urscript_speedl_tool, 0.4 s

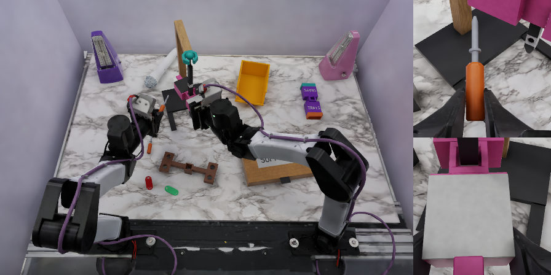R -14 786 560, -48 26 83, 87 0 50, 50. L -141 784 543, 44 11 89, 90 0 -44, 13. Camera 936, 1 87 50, 100 -1 0

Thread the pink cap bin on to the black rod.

speedl(in_tool([0.004, -0.001, 0.000, 0.00, 0.00, 0.00]), a=5) # right
rq_move(139) # right
speedl(in_tool([0.000, 0.000, 0.000, 0.00, 0.00, 0.00]), a=5) # left
rq_move(255) # left
